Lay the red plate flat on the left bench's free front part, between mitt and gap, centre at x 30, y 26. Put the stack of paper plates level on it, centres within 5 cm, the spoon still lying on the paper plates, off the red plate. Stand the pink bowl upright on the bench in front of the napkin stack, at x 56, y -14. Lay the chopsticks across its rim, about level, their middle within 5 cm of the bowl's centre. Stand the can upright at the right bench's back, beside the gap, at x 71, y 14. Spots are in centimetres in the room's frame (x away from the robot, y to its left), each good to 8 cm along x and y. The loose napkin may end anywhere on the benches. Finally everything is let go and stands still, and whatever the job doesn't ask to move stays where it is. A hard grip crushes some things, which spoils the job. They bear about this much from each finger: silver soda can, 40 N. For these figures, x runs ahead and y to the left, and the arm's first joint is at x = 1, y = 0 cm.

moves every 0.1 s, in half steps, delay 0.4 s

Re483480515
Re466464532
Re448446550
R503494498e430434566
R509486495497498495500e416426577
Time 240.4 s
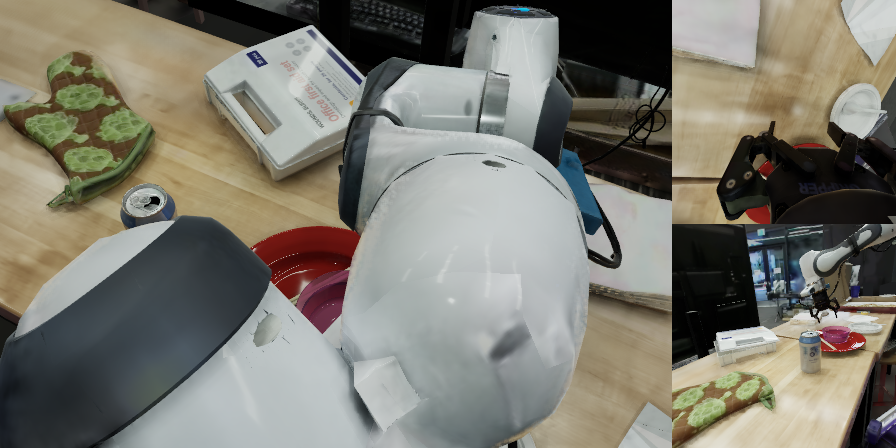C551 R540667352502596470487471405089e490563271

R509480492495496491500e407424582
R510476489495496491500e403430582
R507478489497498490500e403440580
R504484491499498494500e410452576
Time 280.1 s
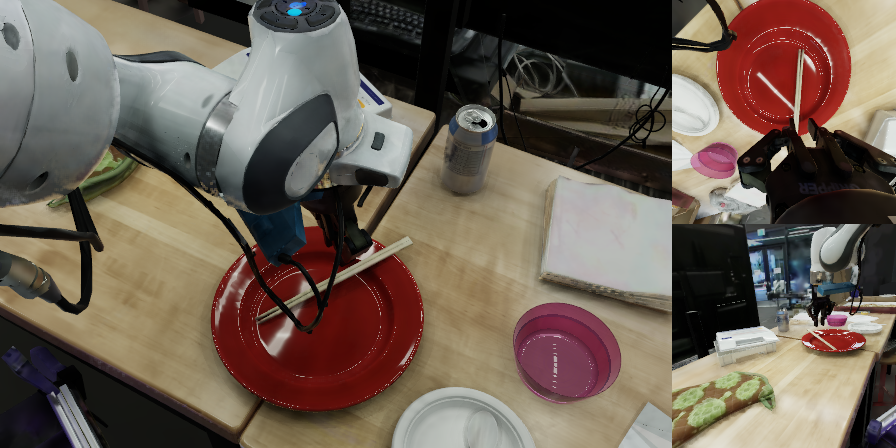C551 R500658368510599505453500588029e433537279

R501518502
R501538502
R501558502
R502574503
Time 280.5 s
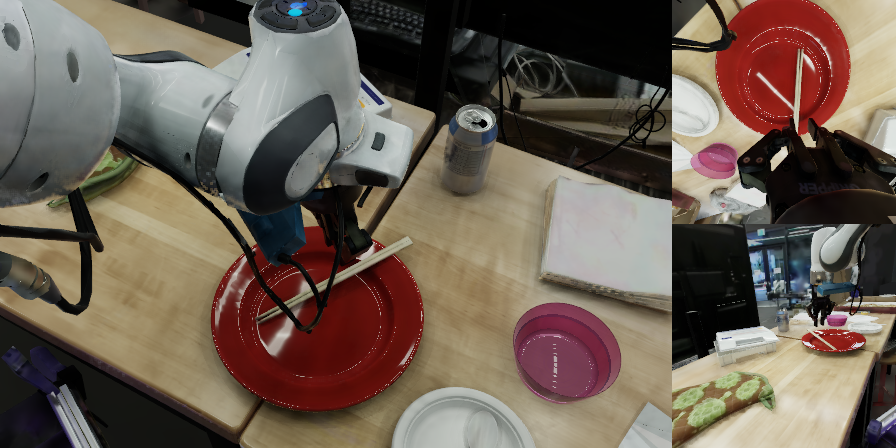C551 R500659368510599505453500588029e433537280

R502582503
R505574504
R507562503
R508544502
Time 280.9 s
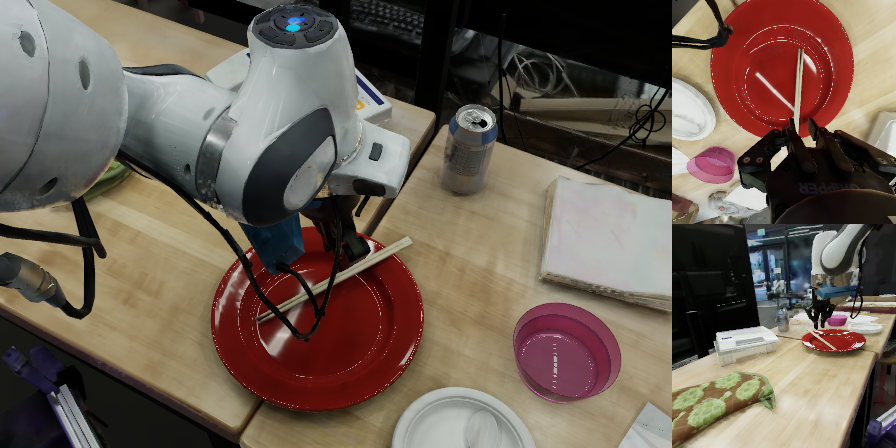C551 R500664368510599506453499588029e435538282

R510530501
R510518501498496497493
R512512500498496497493
R511508498498496497495
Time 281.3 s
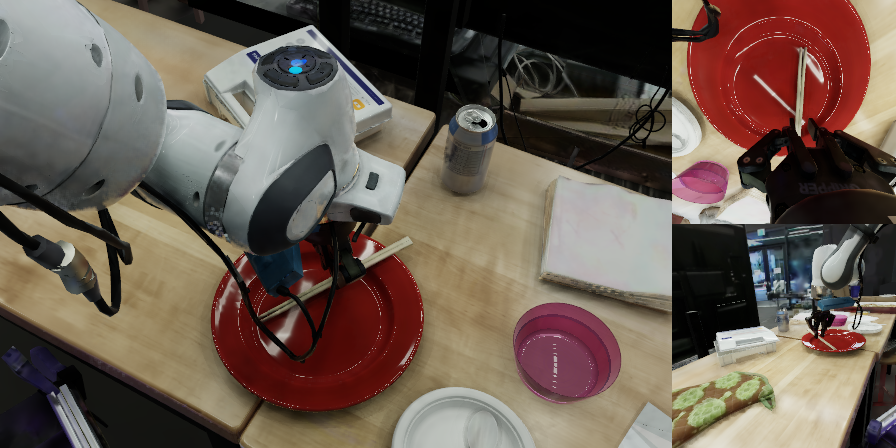C551 R499673368509599506454498589029e439538287

R510508497
R510506497
R510506497
R510506497
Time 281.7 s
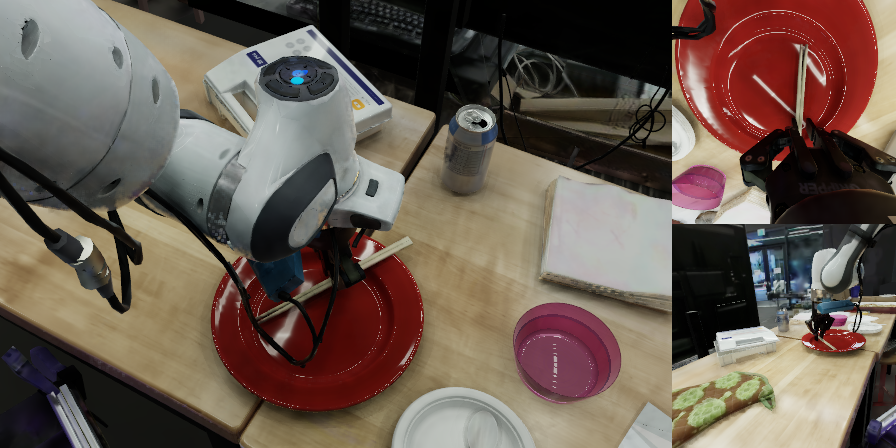C551 R499674369509599507453498588022e440539288

R508506498
R506504499
R503502501
R502498503500502500478
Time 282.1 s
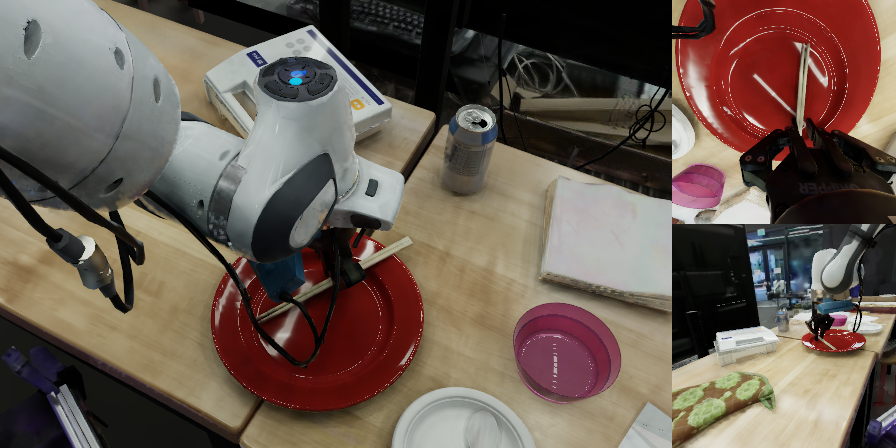C551 R500675368510599506452499588022e440539289

R500498504500502500478
R500496504500500500480
R500498504500500500489
R499498503500500500489
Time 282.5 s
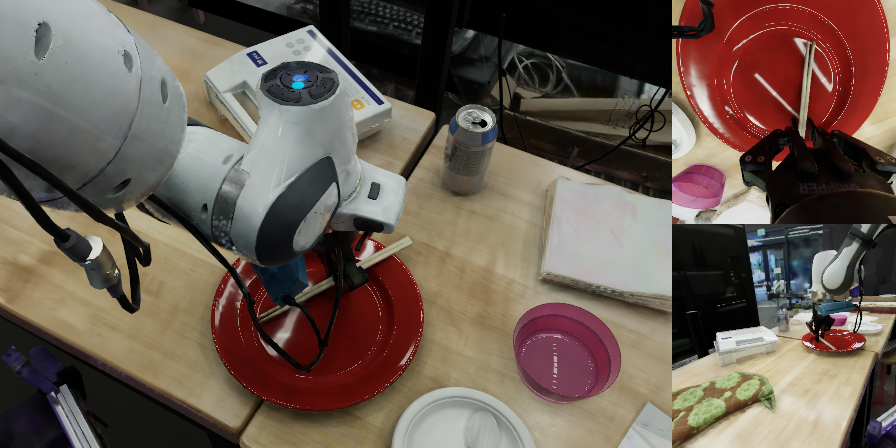C551 R500676368510599506452500588020e441539289

R498500501498500501489
hold
hold
hold
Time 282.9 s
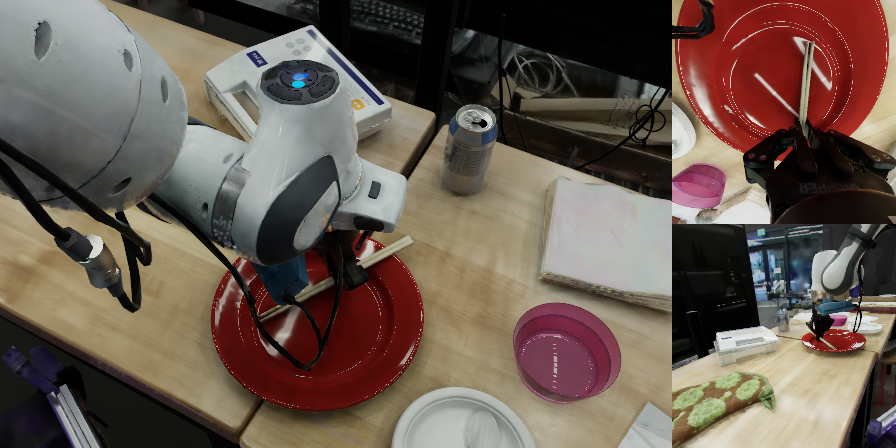C551 R501675368510599506452500588012e441539289

hold
R499492498
R499482498
R499462498
R498444497
R497428495
R493418492
